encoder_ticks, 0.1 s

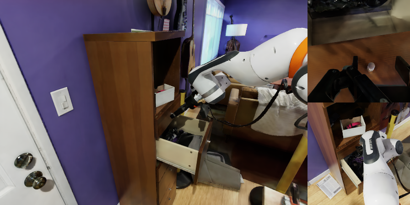R joints 4 18 -34 -113 76 139 -85, 660 -260 -71, 68 21 -70, -11 98 19, 62. Camera 321 423 385, 52 -73 -44, -83 -56 -3
2092,2253,1661,764,2914,3632,1077,62

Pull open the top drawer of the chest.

2084,2272,1667,785,2913,3643,1084,62
